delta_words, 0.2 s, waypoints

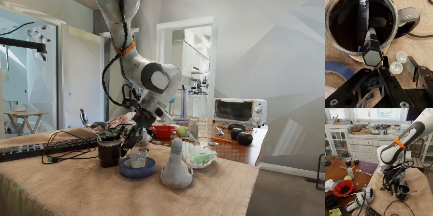R -133 217 618, -52 85 -12, -18 3 98, 29. Camera 244, 0 9 100, 100 -3 0

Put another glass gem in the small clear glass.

R down 10 away 1 tipaway 1 tipright 1 close 1
